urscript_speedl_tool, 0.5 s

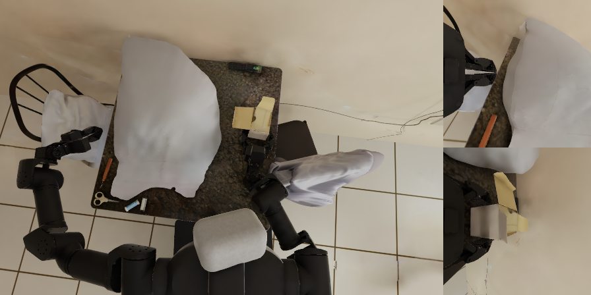R 159 1217 408, 19 32 93, 98 0 -20, 78. L -513 1206 394, 40 72 57, 21 53 -82, 0. Camera 1278, 0 97 26, 100 0 0

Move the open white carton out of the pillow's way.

speedl(in_tool([0.043, -0.002, -0.036, 0.00, 0.01, 0.00]), a=5) # right
rq_move(45) # right
speedl(in_tool([0.000, 0.000, 0.000, 0.00, 0.00, 0.00]), a=5) # left
rq_move(255) # left
